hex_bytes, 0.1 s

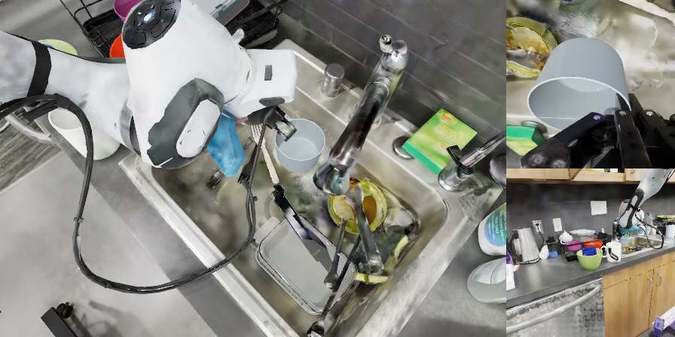R 59 505 345, 47 86 21, -57 11 82, 6. Camera 560, 0 89 45, 100 0 0

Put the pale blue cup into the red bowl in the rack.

7EA8887047A07DE764FF9
